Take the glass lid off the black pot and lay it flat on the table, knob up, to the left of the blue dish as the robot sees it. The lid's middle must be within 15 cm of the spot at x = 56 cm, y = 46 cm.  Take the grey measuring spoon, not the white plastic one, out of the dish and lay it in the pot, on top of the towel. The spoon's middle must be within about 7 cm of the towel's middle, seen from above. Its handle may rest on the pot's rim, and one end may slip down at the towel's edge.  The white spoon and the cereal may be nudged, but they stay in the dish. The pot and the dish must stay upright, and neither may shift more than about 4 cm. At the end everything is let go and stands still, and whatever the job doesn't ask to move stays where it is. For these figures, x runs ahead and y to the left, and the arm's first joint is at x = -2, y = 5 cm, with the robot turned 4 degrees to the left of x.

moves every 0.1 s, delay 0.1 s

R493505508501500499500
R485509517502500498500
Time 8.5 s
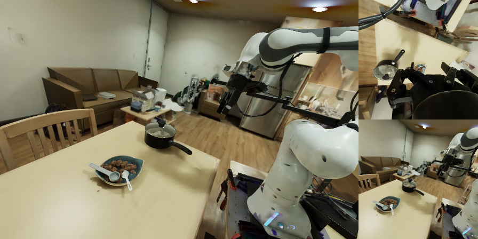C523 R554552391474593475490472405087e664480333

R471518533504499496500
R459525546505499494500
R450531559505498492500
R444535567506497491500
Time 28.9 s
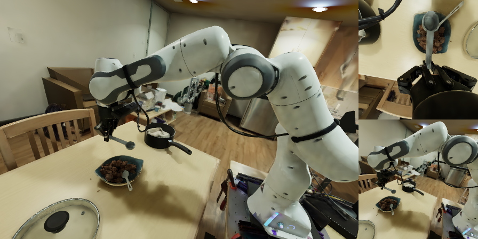C523 R439607397502600501477502403018e544502354

R543500574499487503490
R540499573499487504490
R538498573499487504490
R538498574499486504490
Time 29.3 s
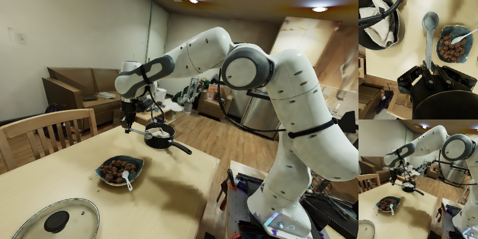C523 R454607422502600500486501401018e548499364

R536498574499486504490
R534498573499487504490
R532499572499487505490
R523503561500488505490
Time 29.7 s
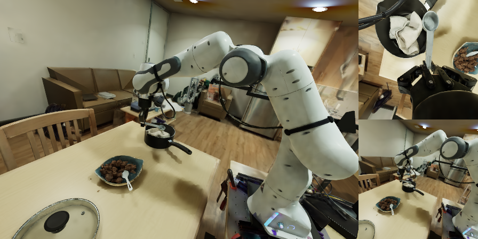C523 R468607446502600500497500400018e552499373

R515509551499490504490
R503520534499492504490
R495530521499494504490
R489535511499496504490
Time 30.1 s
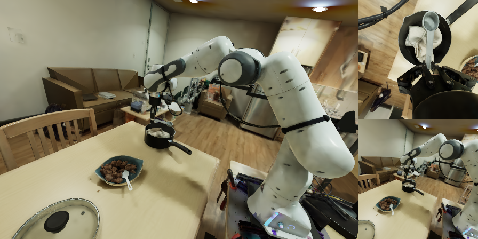C523 R479610462502600500504500400018e555501381

R485537506500496505490
R483532505500497505490
R484526505500497505490
R484521506500498506490
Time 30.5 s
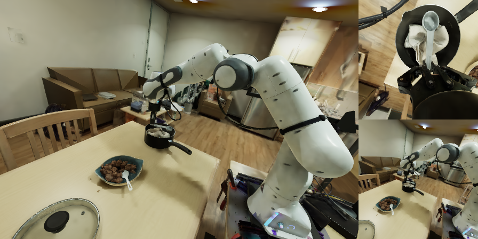C523 R479618462504600500505500400018e553505382

R485519507500498506490
R485513506499498506490
R486509506499498506490
R485506506499498507490
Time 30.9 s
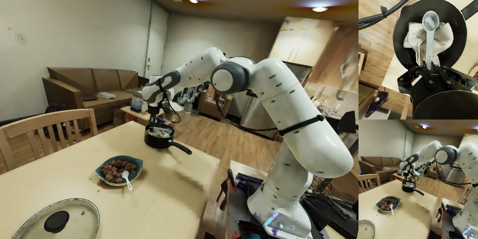C523 R478623462504600500505500400018e552508383

R486504505499498507490
R486504505499498507490
R486504504499498506490
R489504504499499505490
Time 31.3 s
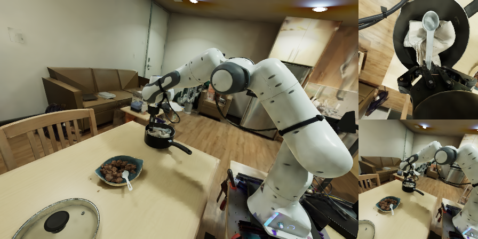C523 R477623462502600500506500400018e552508384

R492503503500499503490
R495502502
R498501500
hold
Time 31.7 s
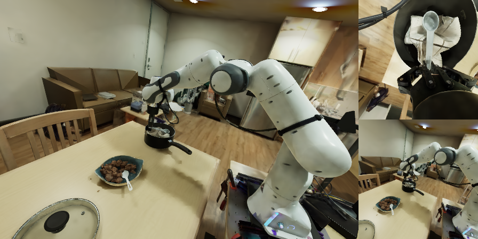C523 R475624464498600500507500400018e552509385

hold
hold
hold
R501499499500500500515
R501498499500500500515
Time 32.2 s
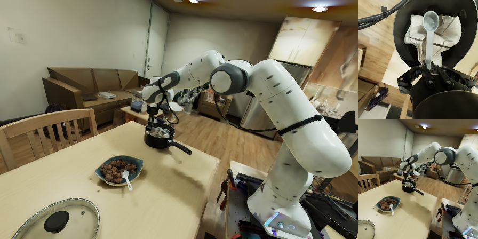C523 R475624464498600500507500400018e552510385

R501497499500500500515
R501497499500500500507
R501496499
R501496499
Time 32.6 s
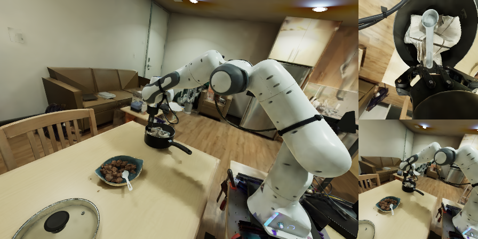C523 R475624464498600500507500400034e552510385

R501484499
R501472499
R504458499500500499540
R509448497499500499540
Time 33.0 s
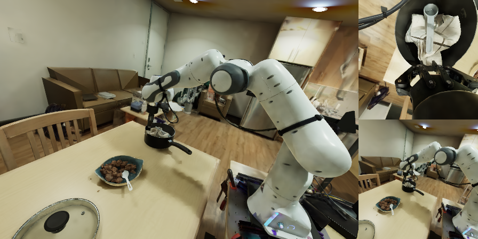C523 R473620464496600501507501400038e553507385

R521440497499500498540
R532437497499500497539
R536446495499500496530
R537456493499500495520
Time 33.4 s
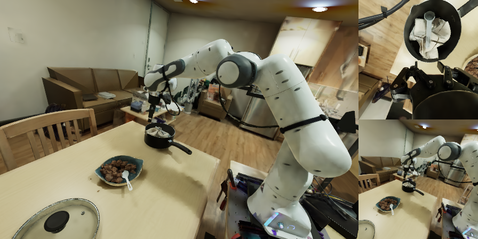C523 R474605466494600501507501400072e556501383

R530473491499500495510
R524487491499500495500
R520496491499499495500
R518499493499499495500
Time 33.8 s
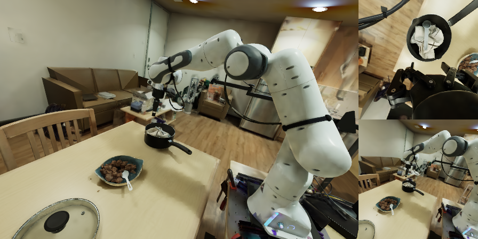C523 R478597466494600500506501400087e560495381

R516498494499499495500
R515497494500499495500
R513496495500500496500
R509496496
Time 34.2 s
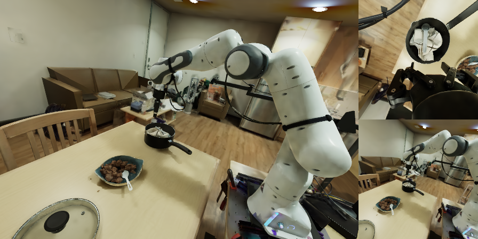C523 R481597465497600500507500400087e560494381

R505497497
R502498498
hold
hold
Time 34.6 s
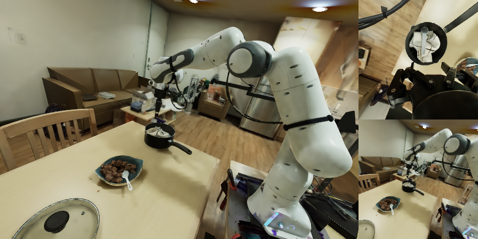C523 R483596464499600499508500400087e561493380

R499502501
R499501502
R498501502
R498501502
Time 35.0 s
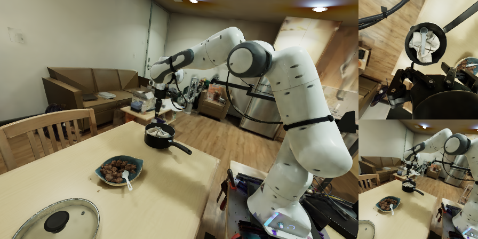C523 R483596463499600499507500400087e561493380

R498501502
R498501502
R498501502
R498501502
R498501502
R498501502
R498501502
R498501502
R498501502
R498501502
R499501501
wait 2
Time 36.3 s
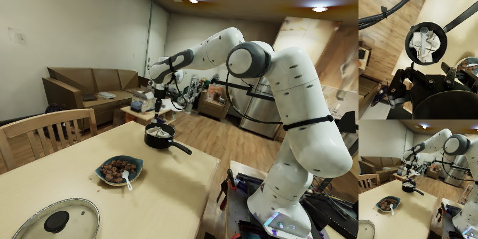C523 R482596464499600500507500400087e561493380

done
